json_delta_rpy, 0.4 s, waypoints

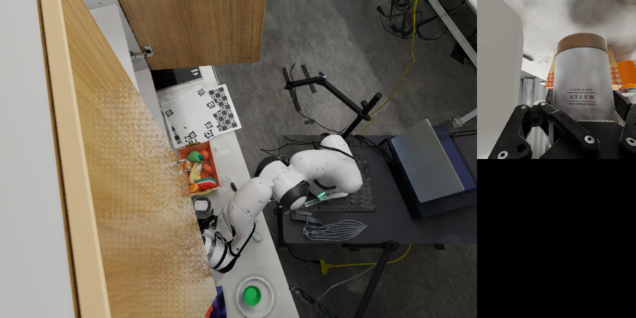R 592 160 128, -4 -84 -53, 100 -5 0, 82. Camera 425 383 1474, 0 -33 -94, -100 -1 0

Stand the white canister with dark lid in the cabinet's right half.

{"arm": {"position": {"x": 11.9, "y": 13.7, "z": 46.6}, "rotation": {"roll": 0.1, "pitch": 0.1, "yaw": 14.9}, "grip": 0.48}}
